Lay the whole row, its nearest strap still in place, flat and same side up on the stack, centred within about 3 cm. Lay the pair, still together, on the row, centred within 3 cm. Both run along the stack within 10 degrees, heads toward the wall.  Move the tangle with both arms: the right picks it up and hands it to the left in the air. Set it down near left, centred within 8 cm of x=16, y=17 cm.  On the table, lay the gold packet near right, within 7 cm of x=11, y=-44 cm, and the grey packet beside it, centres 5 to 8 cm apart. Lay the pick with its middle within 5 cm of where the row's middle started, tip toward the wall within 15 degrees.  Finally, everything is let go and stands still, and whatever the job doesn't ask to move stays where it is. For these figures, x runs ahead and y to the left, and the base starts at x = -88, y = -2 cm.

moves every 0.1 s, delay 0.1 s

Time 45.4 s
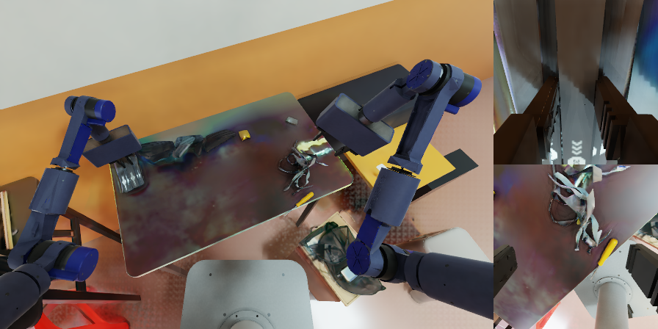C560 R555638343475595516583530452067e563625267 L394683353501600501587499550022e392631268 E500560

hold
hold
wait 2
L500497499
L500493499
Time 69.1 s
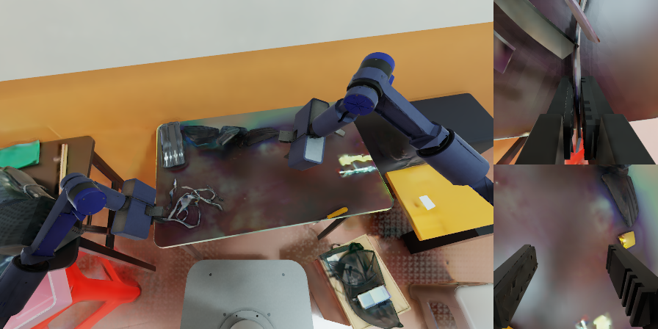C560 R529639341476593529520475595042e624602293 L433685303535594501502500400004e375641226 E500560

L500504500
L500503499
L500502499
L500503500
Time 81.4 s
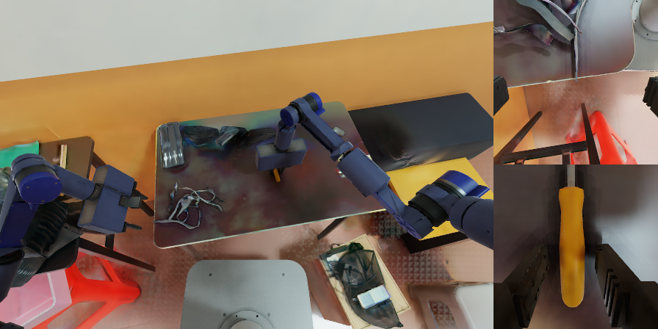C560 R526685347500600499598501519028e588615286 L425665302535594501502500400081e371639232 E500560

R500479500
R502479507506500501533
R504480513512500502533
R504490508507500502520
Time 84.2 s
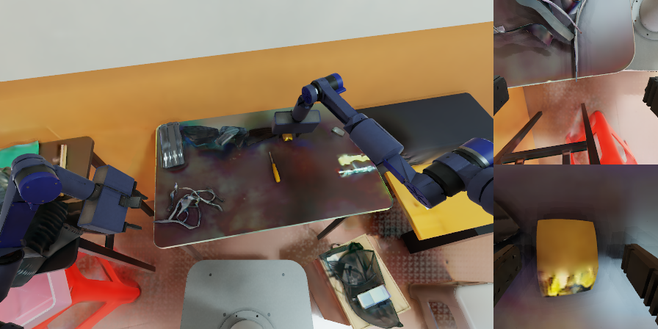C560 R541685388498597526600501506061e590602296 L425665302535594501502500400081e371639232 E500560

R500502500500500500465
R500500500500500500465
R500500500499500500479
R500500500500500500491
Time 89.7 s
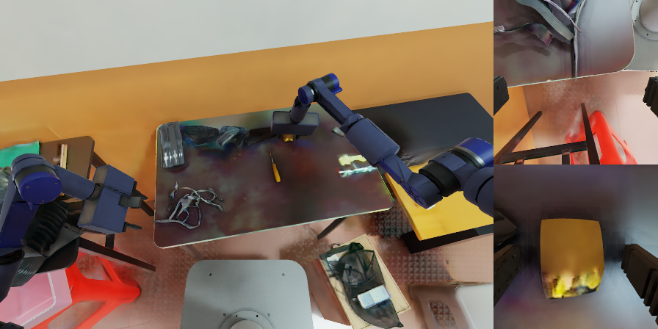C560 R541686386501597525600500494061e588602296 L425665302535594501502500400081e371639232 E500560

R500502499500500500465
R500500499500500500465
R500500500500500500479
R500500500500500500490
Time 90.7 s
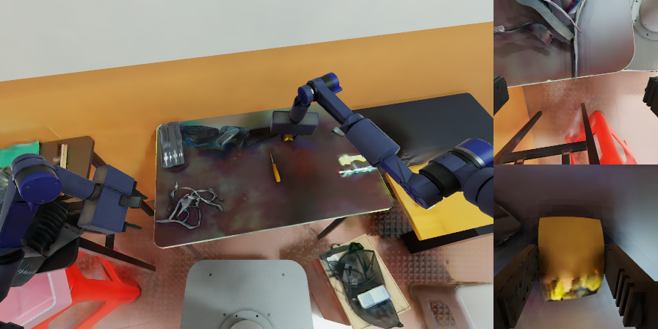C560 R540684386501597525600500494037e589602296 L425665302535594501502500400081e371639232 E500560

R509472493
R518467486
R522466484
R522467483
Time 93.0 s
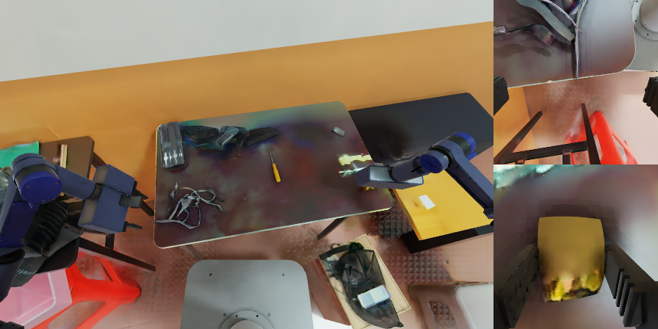C560 R606684331502597525600500493037e659618247 L425665303535594501501500400081e371639232 E500560

R502501498
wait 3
R500501500
R500502500
R500503500
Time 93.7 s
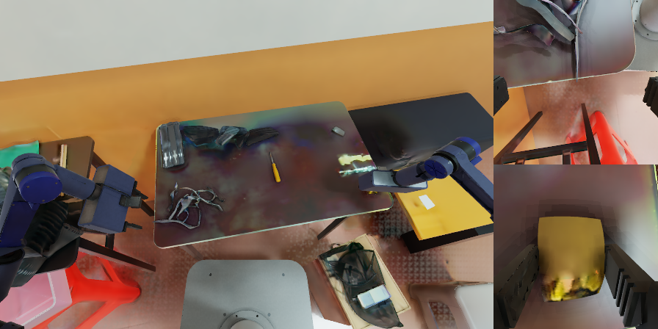C560 R606684331501597526600500494037e661617245 L425665303535594501502500400081e371639232 E500560

R500503500
R500503500
R500503500
R499502500
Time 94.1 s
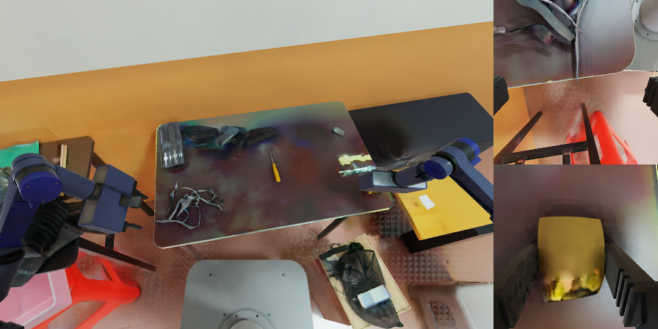C560 R606685331501597526600500494037e661617245 L425665303535594501502500400081e371639232 E500560

R499503500
R500503500
R500503500
R500503500
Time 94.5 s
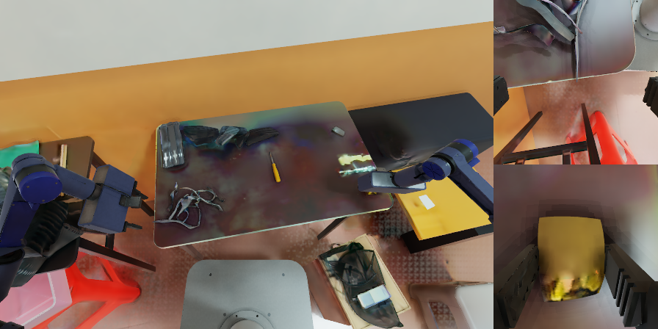C560 R606686331501597526600500494037e661617245 L425665303535594501502500400081e371639232 E500560

R500503500
R499503500
R499502500
R500500500
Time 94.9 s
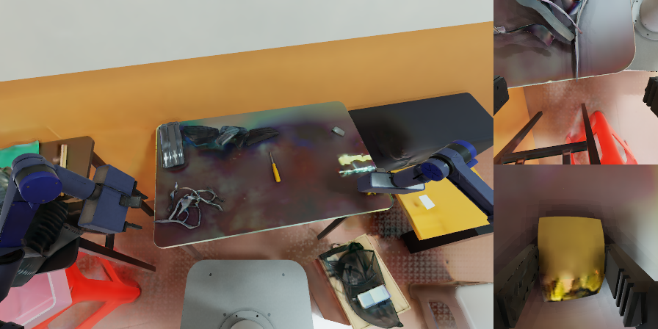C560 R606687331501597526600500494037e660618244 L425665303535594501502500400081e371639232 E500560

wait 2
R500500500
R500499499
hold
R500500500500500500516
R500500500500500500516
R500500500500500500508
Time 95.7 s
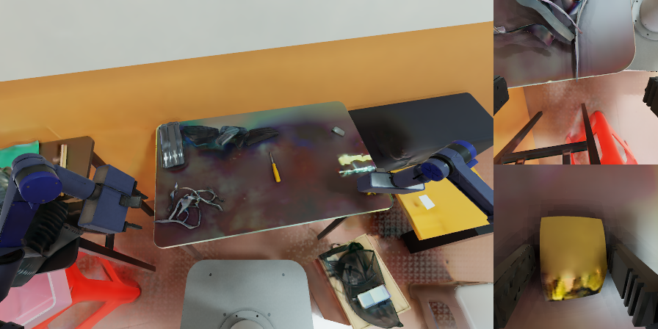C560 R606687331501597526600501494048e660618244 L425665303535594501502500400081e371639232 E500560

hold
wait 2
R500496500
R500492500
R500484500
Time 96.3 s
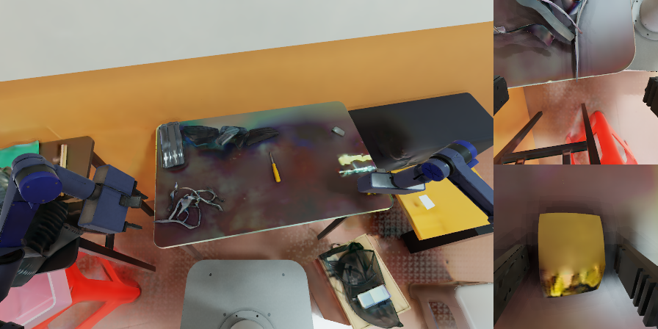C560 R606686330501597526600500494052e661617244 L425665303535594501502500400081e371639232 E500560

R500478501
R499479508501492500500
R497480513502484501500
R498488509502491501500
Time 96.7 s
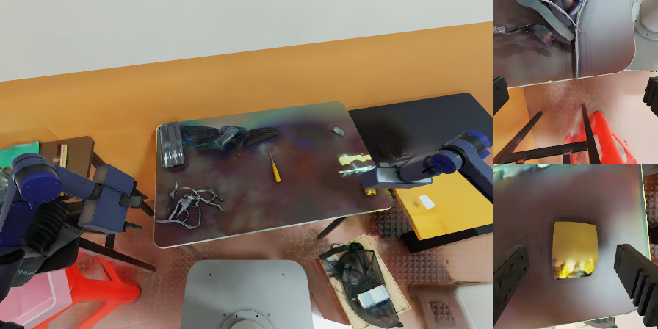C560 R605676333497596527600501507052e663614247 L425665303535594501502500400081e371639232 E500560

R500497503
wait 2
R500500502e499500502
R501501508500498500500e497501505
R501502517500496500500e493503509
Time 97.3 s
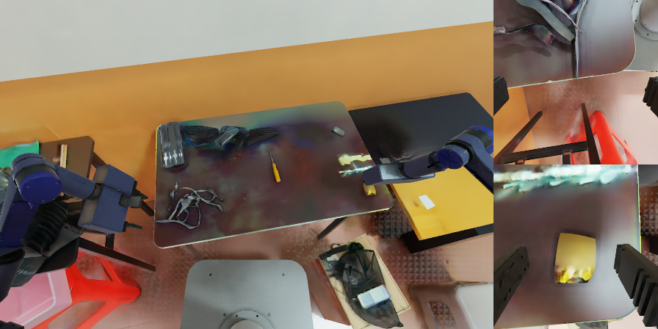C560 R605676334497596528600501508052e664613248 L425665303535594501502500400081e371639232 E500560

R501502524500495500500e490504513
R501502530500494500500e488504516
R500502536501492501500e485503519
R499502539501491501500e483503521
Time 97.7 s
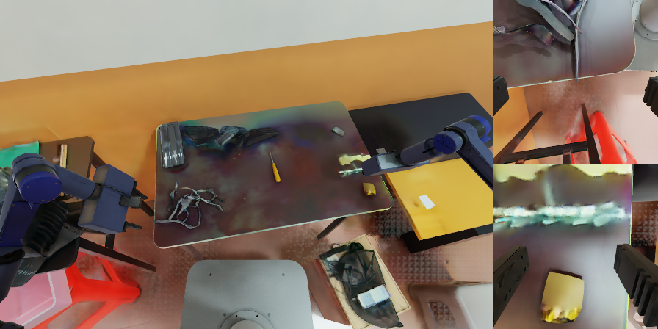C560 R606677345494596527598501518052e659614254 L425665303535594501502500400081e371639232 E500560

R499503541501490501500e481502524
R497502542501489501500e480500526
R495501542501488502500e478498528
R492500541502487502500e477497528
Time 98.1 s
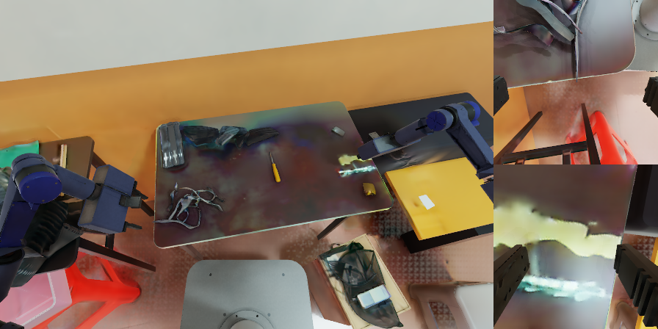C560 R606679363488596527594502535052e651614264 L425665303535594501502500400081e371639232 E500560

R491501538502487501500e476495528
R488500536502487502500e476493528
R487499534502487502500e476491527
R486498529502487501500e477490525
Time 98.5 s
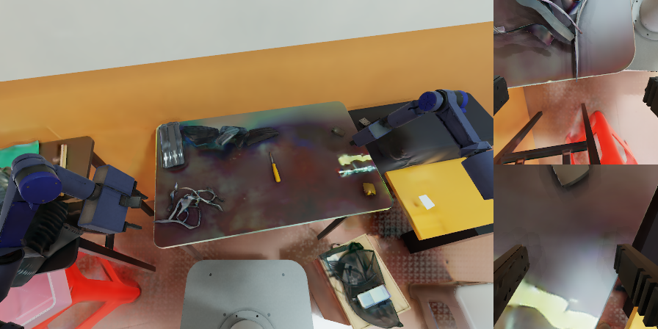C560 R602679379481594526584502554052e642612276 L425665303535594501502500400081e371639232 E500560

R485498526502489501500e479490523
R486498522502490501500e481490520
R487498517502491501500e484491516
R488498513502492501500e487492513
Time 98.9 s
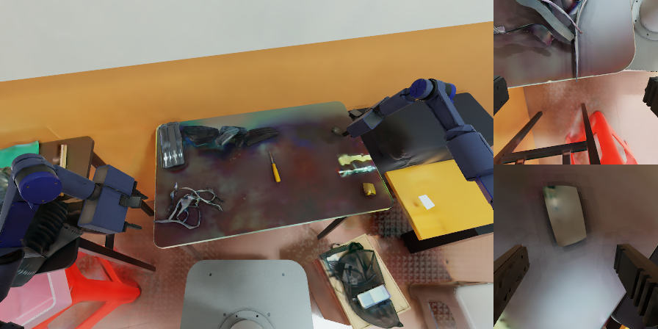C560 R596679389475593526573501568052e633608285 L425665303535594501502500400081e371639232 E500560

R492498509501494501500e490494510
R495499506e494496506
R498499502e497498503
R500499501
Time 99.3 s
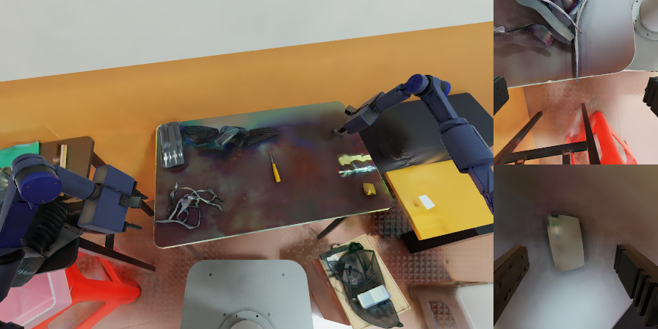C560 R593679393472593525568501573052e629606289 L425665303535594501502500400081e371639232 E500560

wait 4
R497505500500494500500
R494511501500489500500
R493511501500490500500
R496511501500495500500
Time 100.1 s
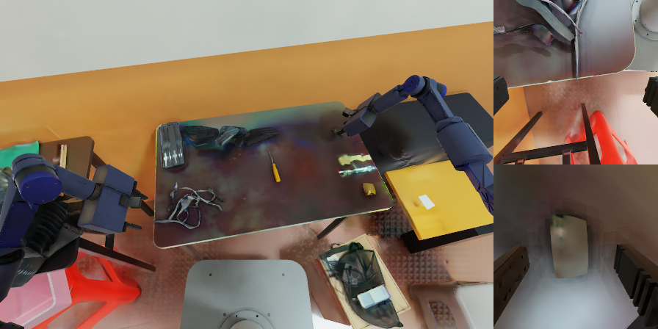C560 R592682393469593521558501581052e626605291 L425665303535594501502500400081e371639232 E500560

R499512501
R500508500
R500504500
R500502500500500500463
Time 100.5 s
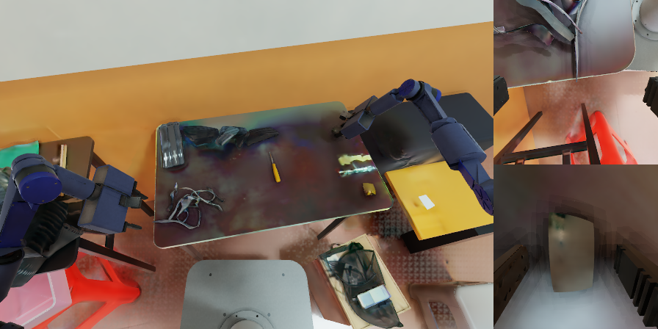C560 R591686393469593521558501582052e624604292 L425665303535594501502500400081e371639232 E500560

R500501500500500500463
R500500501500500500476
R499499501500500500491
R500500500500500500491
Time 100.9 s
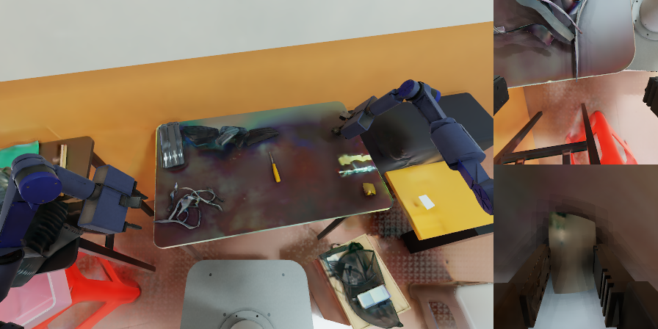C560 R591686393469593521558501582024e624604292 L425665303535594501502500400081e371639232 E500560

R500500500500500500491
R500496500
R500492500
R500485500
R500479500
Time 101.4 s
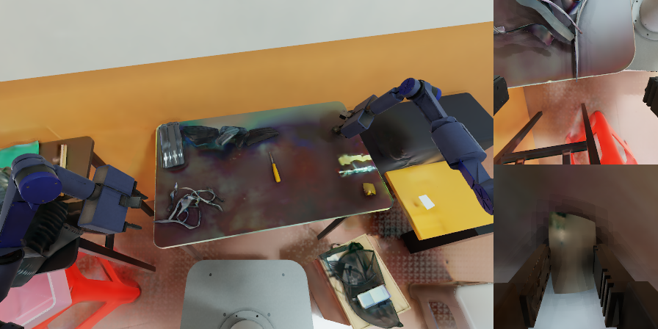C560 R591684393469593521558501582021e625604291 L425665303535594501502500400081e371639232 E500560

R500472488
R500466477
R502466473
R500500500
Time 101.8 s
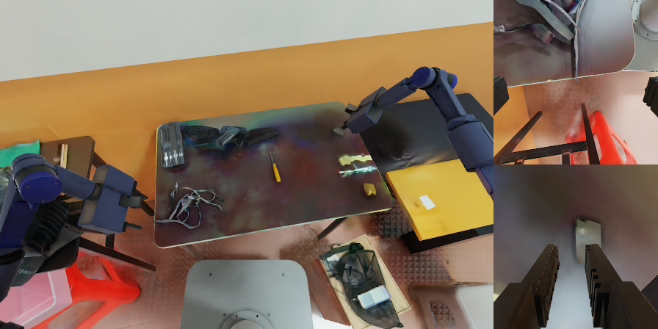C560 R590668386469593521558501581016e633605287 L425665303535594501502500400081e371639232 E500560

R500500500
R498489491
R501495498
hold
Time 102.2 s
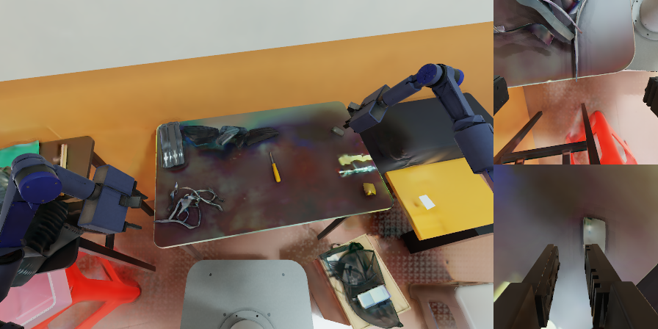C560 R590667386468592522558501582016e635606286 L425665303535594501502500400081e371639232 E500560

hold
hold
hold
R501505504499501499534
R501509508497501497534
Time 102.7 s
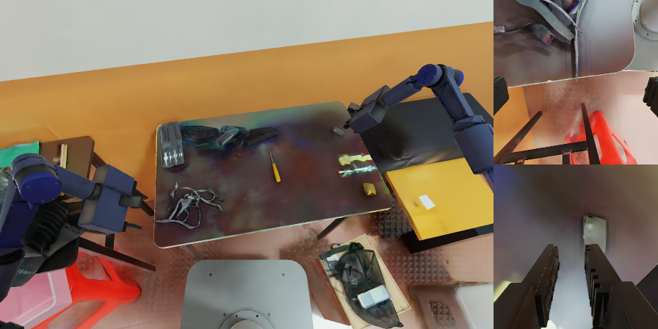C560 R592669386470593520559501581029e634605287 L425665303535594501502500400081e371639232 E500560

R500508509497500497521
R500507509498500497505
R500507508498501497500
R499506508499501498500
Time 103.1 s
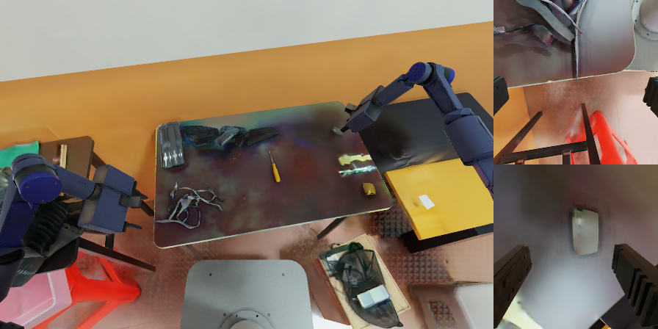C560 R592673389474595517559502581049e629602291 L425665303535594501502500400081e371639232 E500560

R499506507499500498500
R500505506498500498500
R500504506499500498500
R500503504499500498500
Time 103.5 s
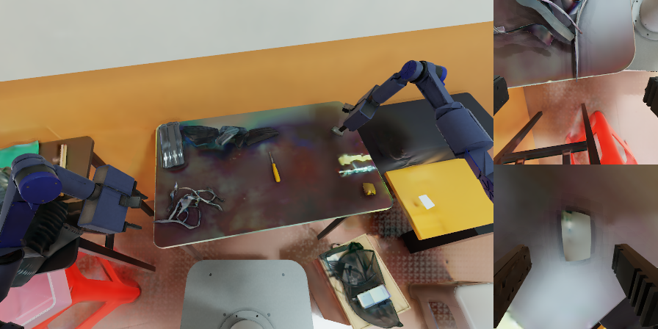C560 R592676392477596515559502580049e625599295 L425665303535594501502500400081e371639232 E500560

R500504502
R499504501
R499504500
R500504500
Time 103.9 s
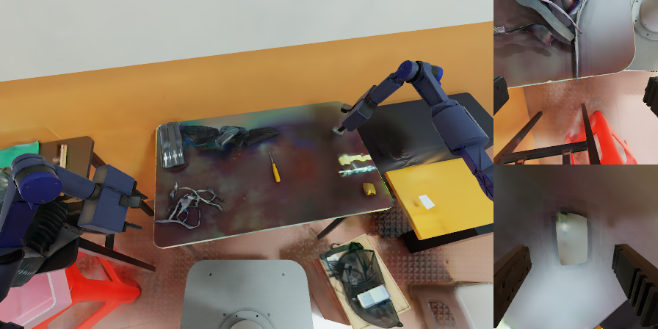C560 R592677392478597514559501580049e622598296 L425665303535594501502500400081e371639232 E500560

R500504500
R500503500
R500503500
R500503501
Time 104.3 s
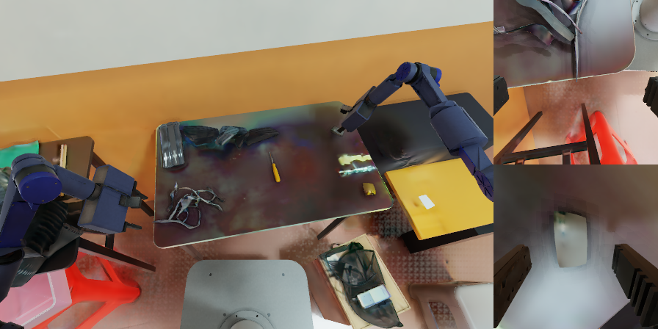C560 R592678393479597515559501580049e622598297 L425665303535594501502500400081e371639232 E500560

R499503500
R499503500
R500502501
R500502500
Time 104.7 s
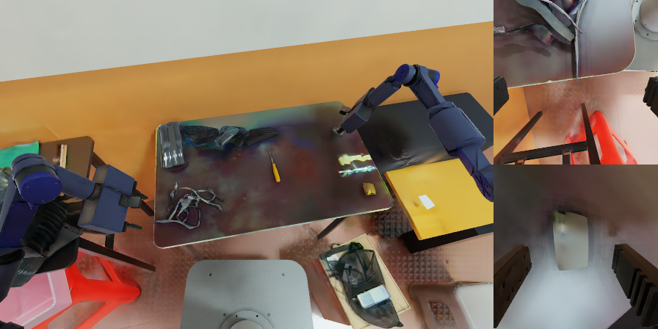C560 R592680392479597514559501580049e621598297 L425665303535594501502500400081e371639232 E500560

R500503500
R500503501
R499503500
R499502500
